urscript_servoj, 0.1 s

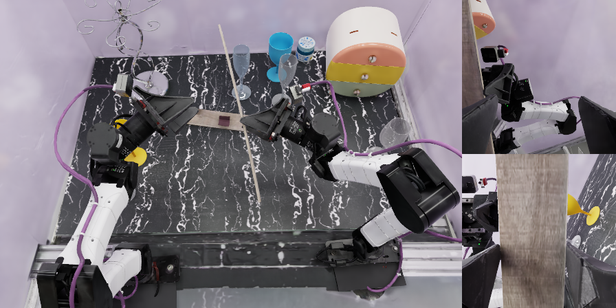R joints 29 86 33 61 -27 73, 306 -12 242, 55 83 12, 37 -11 -92, 69. L joints -8 59 40 39 45 -86, 274 121 373, 56 -79 24, -38 0 92, 89. Camera -174 47 962, 47 -1 -88, -8 -100 -3
servoj([0.5024, 1.5012, 0.5830, 1.0639, -0.4734, 1.2686]) # right
rq_move(63) # right
servoj([-0.1437, 1.0378, 0.7008, 0.6830, 0.7850, -1.5019]) # left
rq_move(5) # left

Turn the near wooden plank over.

servoj([0.5185, 1.4947, 0.6031, 1.1769, -0.3383, 1.3706]) # right
rq_move(113) # right
servoj([-0.2176, 1.1882, 0.6948, 0.8158, 0.7181, -1.4618]) # left
rq_move(4) # left
